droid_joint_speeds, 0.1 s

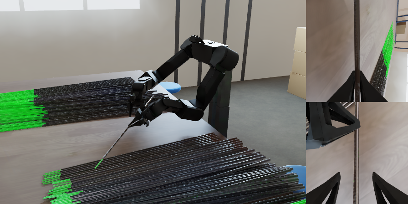R joints -55 2 61 -68 -47 2 67, 528 114 124, 29 42 -86, 83 -56 1, 55. L joints 28 8 15 86 40 40 -55, 579 201 106, 79 -26 -56, 47 -33 82, 8. Camera 987 1688 805, -32 -88 -34, -94 34 0

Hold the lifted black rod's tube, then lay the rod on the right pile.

[0.00, -0.01, 0.02, 0.08, 0.00, 0.03, -0.06, 0.44, -0.01, 0.02, 0.01, 0.01, -0.02, -0.05, 0.00, 1.00]
